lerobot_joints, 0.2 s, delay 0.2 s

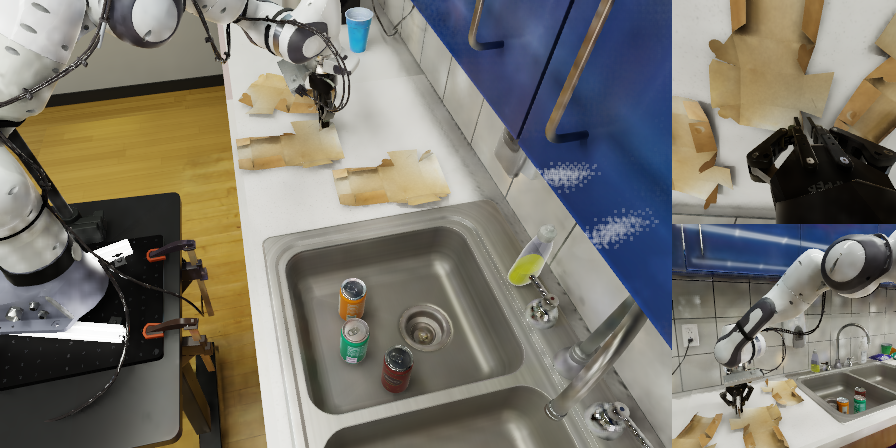R joints 34 51 0 -82 0 132 25, 599 407 34, 0 0 -100, -12 99 0, 17. Camera 407 -573 789, 14 62 -77, 97 -22 0
{"j1.pos": 34.0, "j2.pos": 50.6, "j3.pos": 0.2, "j4.pos": -81.6, "j5.pos": 0.0, "j6.pos": 132.1, "j7.pos": 24.7, "grip.pos": 20}

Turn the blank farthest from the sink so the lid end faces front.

{"j1.pos": 34.1, "j2.pos": 45.6, "j3.pos": 0.6, "j4.pos": -82.5, "j5.pos": -0.3, "j6.pos": 128.0, "j7.pos": 23.4, "grip.pos": 20}
